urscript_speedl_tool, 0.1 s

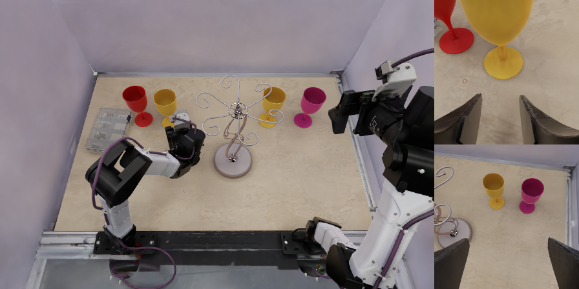R 314 522 391, -15 38 91, 99 0 16, 88. L -153 884 559, -37 25 89, 93 4 38, 40. Camera 968, 0 87 49, 100 0 0

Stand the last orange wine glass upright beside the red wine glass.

speedl(in_tool([0.000, 0.000, 0.000, 0.00, 0.00, 0.00]), a=5) # right
rq_move(1) # right
speedl(in_tool([0.005, 0.006, 0.000, 0.00, 0.00, 0.00]), a=5) # left
rq_move(140) # left
